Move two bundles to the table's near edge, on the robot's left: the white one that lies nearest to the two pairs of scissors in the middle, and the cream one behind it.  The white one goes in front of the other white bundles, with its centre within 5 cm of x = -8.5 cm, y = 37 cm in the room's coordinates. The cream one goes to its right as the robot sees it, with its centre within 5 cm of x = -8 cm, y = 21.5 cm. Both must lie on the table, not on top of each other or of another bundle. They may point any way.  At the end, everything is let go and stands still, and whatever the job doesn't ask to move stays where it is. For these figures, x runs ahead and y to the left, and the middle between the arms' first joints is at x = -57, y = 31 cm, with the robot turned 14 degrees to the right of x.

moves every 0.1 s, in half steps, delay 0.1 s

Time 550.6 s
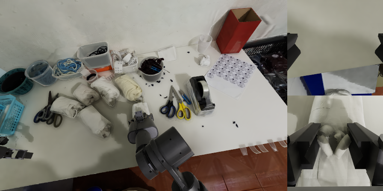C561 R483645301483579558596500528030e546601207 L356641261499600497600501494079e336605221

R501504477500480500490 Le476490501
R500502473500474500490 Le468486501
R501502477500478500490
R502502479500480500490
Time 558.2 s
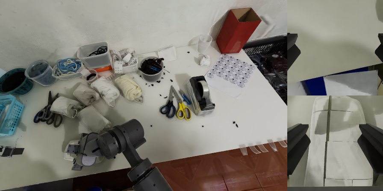C561 R417641263436577504506500600072e523583211 L357628265501599511599500489079e315588223

R510474503500500500506 L499484506504502499500
R506486501 L500490503
R500496500
hold
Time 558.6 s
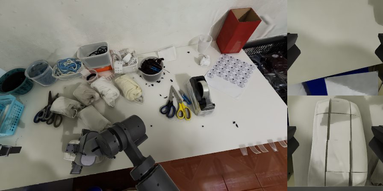C561 R419638264436577504506499600076e525581213 L357626266502599513599500488079e314586224

hold
hold
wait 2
R504498502e506504501
R515496504497506500500e514508502
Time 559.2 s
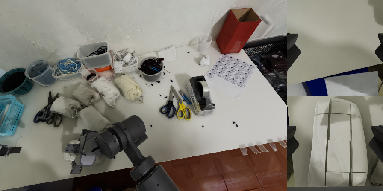C561 R419638264436577504506499600076e526582213 L357626266502599513599500488079e314586224

R532490506494510499500e528510504
R550486510492512499500e538512507
R566484511489518498500e548514507
R580482511489522496500e558516507
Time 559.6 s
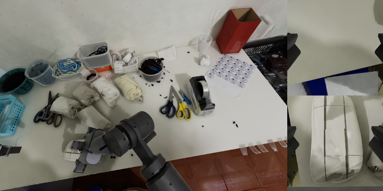C561 R428634265437578506517506598076e533584214 L357626266502599513599500488079e314586224

R594482510488524494500e562514506
R609482509488526491500e570514503
R621484505489530488500e574514500
R630486501489534488500e579514496
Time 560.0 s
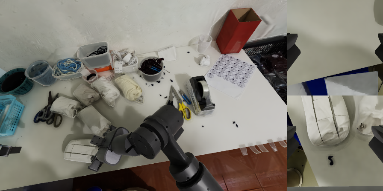C561 R450630267444582511537513592076e548587215 L357626266502599513599500488079e314586224

R639490497490536487500e584512493
R643494491494536485500e583510488
R643496489495538484500e581506485
R643498484497538482500e576504481
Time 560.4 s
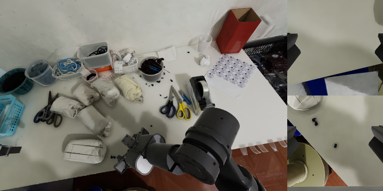C561 R480628265457588520563514576076e565589212 L357626266502599513599500488079e314586224

R637498481500538483500e572502479
R628500478501536484500e566500478
R613498478502532486500e559500479
R597498480502528489500e549498482
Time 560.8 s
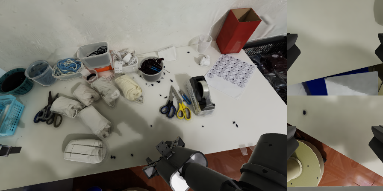C561 R504627260472592528581507559076e577589209 L357626266502599513599500488079e314586224

R581498482503524490500e540498483
R559498486502518493500e528498487
R531498492502510496500e515498494
R512500496e506498498
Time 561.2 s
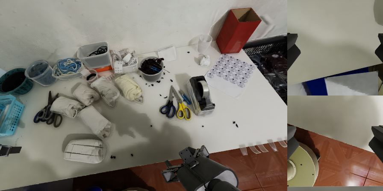C561 R519627257483593534589500545076e585589206 L357626266502599513599500488079e314586224

hold
hold
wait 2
L508502507e504502502
L528508524504500495500e512504506
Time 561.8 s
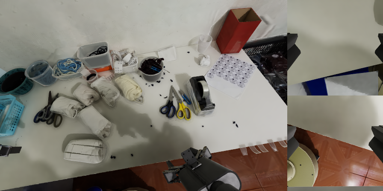C561 R520627257483592534590500544076e585589205 L357626267502599513599500488079e315586224

L556514546506498488500e526508511
L581520567509498486500e539510519
L603524588514500485500e552512524
L617524605518500484500e563512525
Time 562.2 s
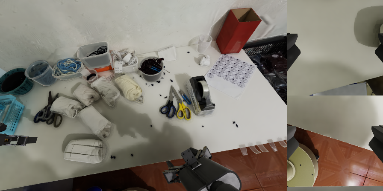C561 R520627257483592534590500544076e585589205 L373630281511597520599491489079e322588227

L629524614521502485500e572512527
L637520618525504487500e578510525
L637512615530506490500e581506522
L639506611532510493500e583504518
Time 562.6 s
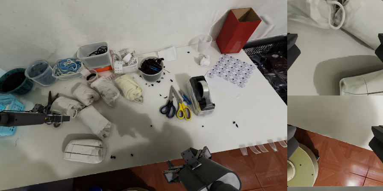C561 R520627257483592534590500544076e585589205 L402635306521590537597484484079e338590232

L639498604535514497500e583500515
L637488591536518498500e583498511
L636478576536520501500e580496508
L630474561534520502500e574492505
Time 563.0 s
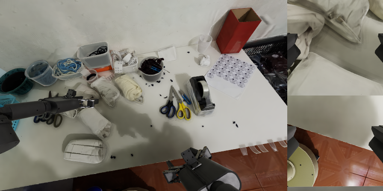C561 R520627257483592534590500544076e585589205 L431633326528578556594489468079e354590235

L615470544531520502500e561492502
L597472530527518503500e550494500
L572478517520514503500e536494498
L543488508511508502500e522496499
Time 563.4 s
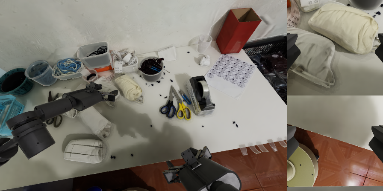C561 R520627257483592534590500544076e585589205 L452628333535566567589498455079e365588235

L514496502e507498500
hold
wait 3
L507504510502500499460
L513510518504500499460
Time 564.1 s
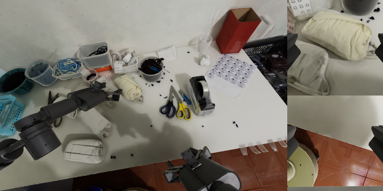C561 R520627257483592534590500544076e585589205 L454627335536564568589499454070e368588235

L514512519506502498460
L513510518505502496460e519516489
L513510518505500496470e523516488
L516512518505500496484
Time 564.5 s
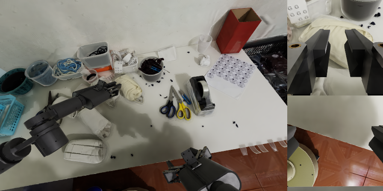C561 R520627257483592534590500544076e585589205 L457629338537561570588500453009e371589234

L514512519505500496500
L513508515
L515508517504500499500
L515510521506500498500
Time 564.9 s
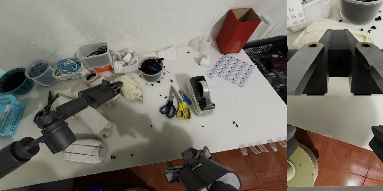C561 R520627257483592534590500544076e585589205 L460632342539558572588500453000e375590233

L514510519505502496500
L515510517505502496500
L513510518506500498500
L514510519506500498500
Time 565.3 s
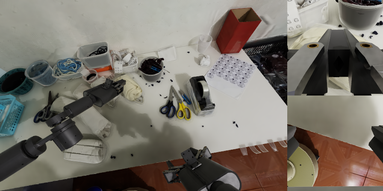C561 R520627257483592534590500544076e585589205 L463635347540554574588500452000e379589232

L516510518505500496500
L515508517505500496500
L512512513
L511518514504502499500
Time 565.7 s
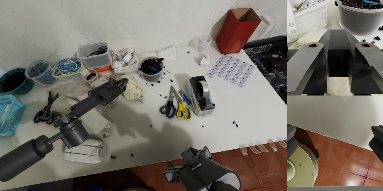C561 R520627257483592534590500544076e585589205 L465637350541551575588500452000e383587231

L511516512
L506522505
L501526502
L502526499
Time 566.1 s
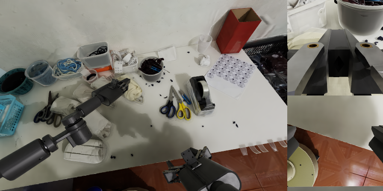C561 R520627257483592534590500544076e585589205 L467641352542550576588500452000e388584230

L502526499
L502516499
L504498499e497500502
Le492506503
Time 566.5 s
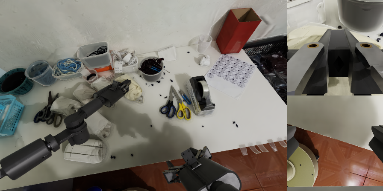C561 R520627257483592534590500544076e585589205 L467644352542549576587500452000e391582230

L503504490500502500500
L508502484500504500500
L509506478496504498500
L514502475499506498500
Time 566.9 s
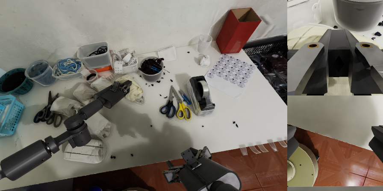C561 R520627257483592534590500544076e585589205 L469644349544549575586501449000e387585231

L511504474497506500500
L504506485
L507504485499504498500e494518492
L511502482500506500500e493522490
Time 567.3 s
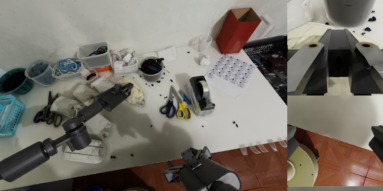C561 R520627257483592534590500544076e585589205 L471644346547550573584501446000e383588231

L510506480497504500500
L510502483498504501500
L508500484498504501500
L507502485500504500500
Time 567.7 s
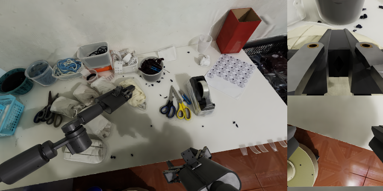C561 R520627257483592534590500544076e585589205 L473644342550550571582500443000e381591230

L505502486500504500500
L506502488
L507502490497504500500e503512490
L504502489e503514490
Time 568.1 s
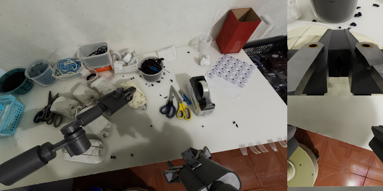C561 R520627257483592534590500544076e585589205 L475644339552551569579502439000e380593230

L504502492
L504502492
L504500492500502500500
L504502492
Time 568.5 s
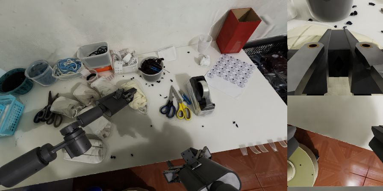C561 R520627257483592534590500544076e585589205 L476644337553551568579500439000e380595229

L502502493500502500500
L504502495
L502502496
L502500496498502501500
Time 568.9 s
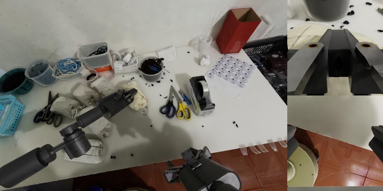C561 R520627257483592534590500544076e585589205 L476644337553551568579500438000e379595229

L501502494
L502500496e501508494
L502500496
L502502496499502498500
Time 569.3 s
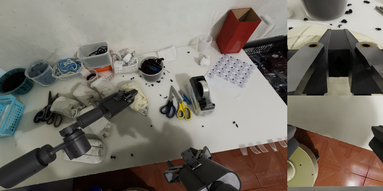C561 R520627257483592534590500544076e585589205 L477644336553551567578500438000e379595228

L502502496
L502500496
L501502494
L501502494500502500500
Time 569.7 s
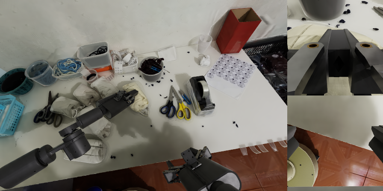C561 R520627257483592534590500544076e585589205 L477644335554551566577500437000e379596228

L502502496
hold
hold
hold
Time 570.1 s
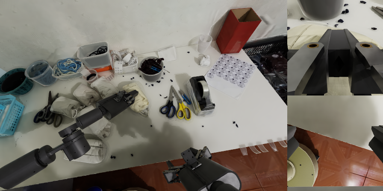C561 R520627257483592534590500544076e585589205 L478644334555551566577499436000e378596228

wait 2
L503500488498504501500
L506500478500508503500
L508500474498508501500
L504502472498508501500
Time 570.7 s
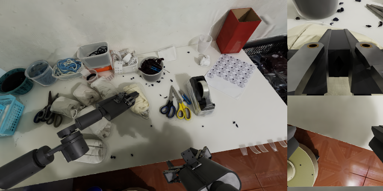C561 R520627257483592534590500544076e585589205 L479644330557552563574500433000e376597228

L504502472498508501500
L504500475498508501500e493518490
L501500474498510501500e488518491
L500502473497512500500
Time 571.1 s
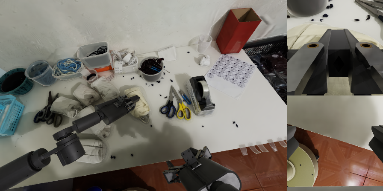C561 R520627257483592534590500544076e585589205 L480644325561553559569500428000e372598228

L499502471498514501500
L495500474498512501500
L495500474498510501500e484516492
L494502475498510501500e489520488
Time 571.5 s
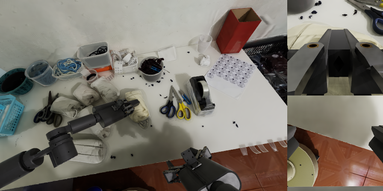C561 R520627257483592534590500544076e585589205 L479644319566554552561502421000e367599229

L496504471497510500500
L495500474498510501500
L491502474498510501500
L490502473498510501500e486518488
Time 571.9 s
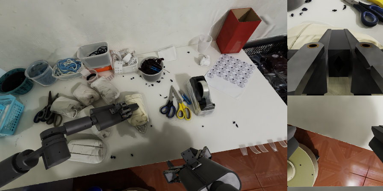C561 R520627257483592534590500544076e585589205 L478644313570555546555500417000e363601228

L490500473498508501500e493522483
L494504472497506500500
L492502476498506501500
L491500474498506501500
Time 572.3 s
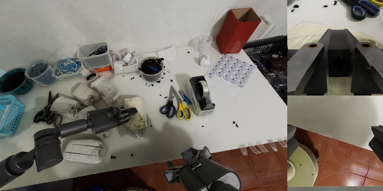C561 R520627257483592534590500544076e585589205 L477644308571556542551500414000e361604226

L490500473498506501500e489518486
L489500476500504503500e495522484
L490504473498504501500
L491502474498504501500
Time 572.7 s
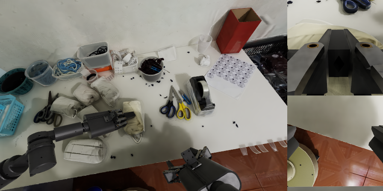C561 R520627257483592534590500544076e585589205 L474644302572557539547500412000e358607224

L489500476498504501500
L489500476501504502500
L489500476501504502500e492516486
L488502474498504501500e494516485
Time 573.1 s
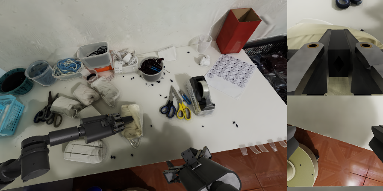C561 R520627257483592534590500544076e585589205 L472644297573558537545501411000e355608223

L490502473498504501500
L489502476500506503500
L488502477
L489500476498504501500
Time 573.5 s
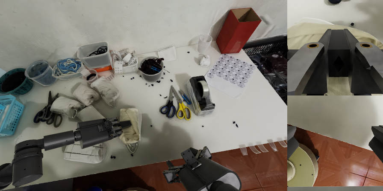C561 R520627257483592534590500544076e585589205 L470644292573559534542501409000e352611220

L488502474
L489500476498504501500e494514485
L487502475500506503500e494514485
L488502474
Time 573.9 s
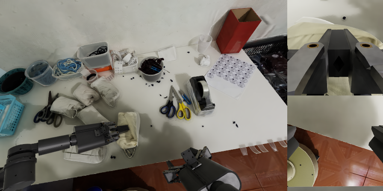C561 R520627257483592534590500544076e585589205 L467644286574560531538500408000e349612219

L488502474498504501500
L489502476
L491500477498504501500
L489502476500506503500
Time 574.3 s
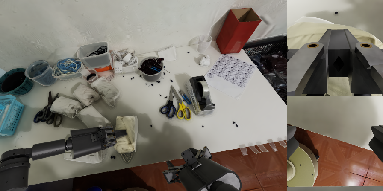C561 R520627257483592534590500544076e585589205 L465644281574561528536499407000e346614217

L488502474
L488500474500504500500e490510487
L493500488
L499490498
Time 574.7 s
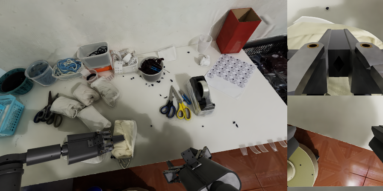C561 R520627257483592534590500544076e585589205 L463644276575561526533500406000e344614216

L500476500
L500472500
L500472500
L500472500500500500540
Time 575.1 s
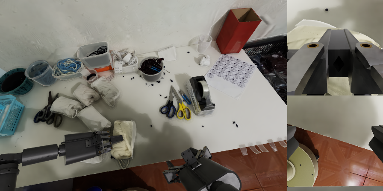C561 R520627257483592534590500544076e585589205 L463640276574562526533499406000e344613217

L500470500500500500540
L501472502500500500540
L501472502500500500540
L500482500500500500537
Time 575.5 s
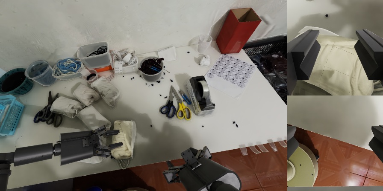C561 R520627257483592534590500544076e585589205 L463635275574562525533499406046e345611219

L500494500500500500526
L500498500500500500511
hold
hold
